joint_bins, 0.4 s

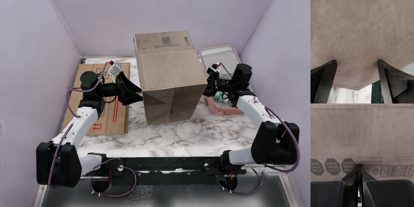R joints -2 82 52 14 -83 69, 290 -145 273, 17 98 -3, 6 -4 -100, 0. L joints -6 72 45 31 75 -34, 264 107 280, 15 -99 0, -86 -13 50, 74. Camera -114 44 854, 49 -1 -87, -1 -100 0

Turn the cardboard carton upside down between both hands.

127 118 125 142 133 163 0 129 127 128 138 122 59 217
